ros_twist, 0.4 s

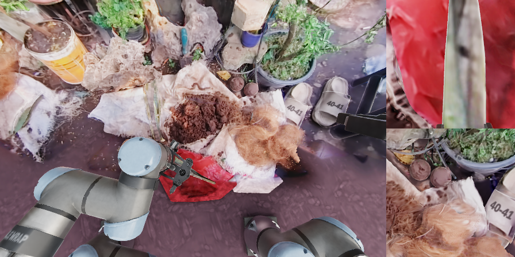R 370 -366 434, 50 0 -86, -2 -100 -1, 88. L 311 66 125, 3 -7 -100, -85 53 -6, 33. Camera 273 -17 735, 25 -1 -97, -2 -100 0

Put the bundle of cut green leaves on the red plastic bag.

right_twist: {linear: {x: 0.000, y: 0.000, z: 0.000}, angular: {x: 0.00, y: 0.00, z: 0.00}}
right_gripper: {position: 0.088}
left_twist: {linear: {x: -0.093, y: -0.045, z: -0.110}, angular: {x: 0.04, y: 0.05, z: 0.35}}
left_gripper: {position: 0.032}
